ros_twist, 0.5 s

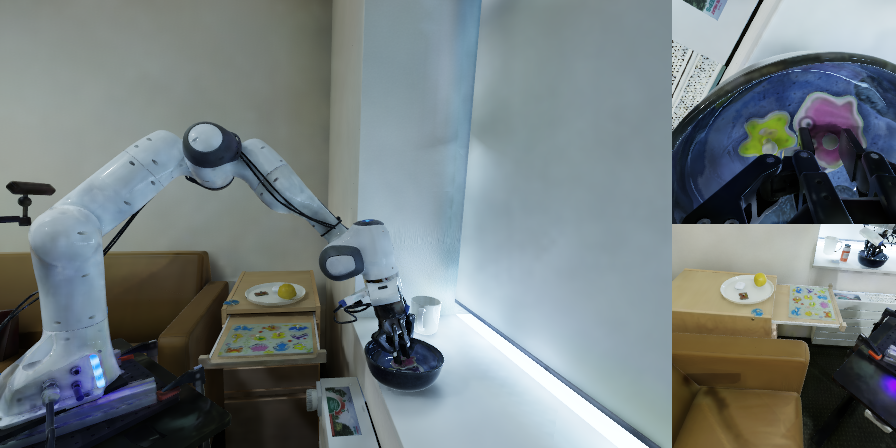R 504 -512 77, 14 -20 -97, 95 -25 19, 27. Camera -204 -851 506, 79 60 -13, 61 -79 0

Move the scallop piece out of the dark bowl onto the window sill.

twist: {linear: {x: 0.001, y: -0.001, z: 0.000}, angular: {x: -0.01, y: 0.00, z: 0.01}}
gripper: {position: 0.000}
